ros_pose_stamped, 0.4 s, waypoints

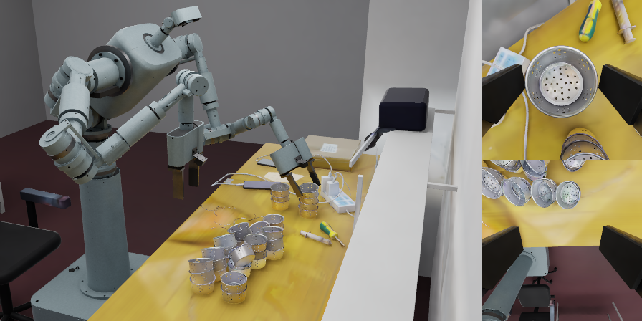R 383 -418 297, -3 0 -100, -1 -100 0, 88. L 609 124 114, 52 -12 -84, -49 -85 -19, 87. Camera 1002 -1675 887, -32 88 -34, 94 34 0
right_pose: {position: {x: 0.3833, y: -0.4181, z: 0.2972}, orientation: {x: 1.000, y: -0.004, z: -0.016, w: 0.002}}
right_gripper: {position: 0.0878}
left_pose: {position: {x: 0.6086, y: 0.1240, z: 0.1136}, orientation: {x: -0.921, y: 0.273, z: -0.279, w: 0.019}}
left_gripper: {position: 0.0871}

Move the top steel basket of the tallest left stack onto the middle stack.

right_pose: {position: {x: 0.3815, y: -0.4173, z: 0.2952}, orientation: {x: 1.000, y: -0.004, z: -0.016, w: 0.002}}
left_pose: {position: {x: 0.6093, y: 0.1242, z: 0.1104}, orientation: {x: -0.922, y: 0.273, z: -0.275, w: 0.019}}
left_gripper: {position: 0.0765}
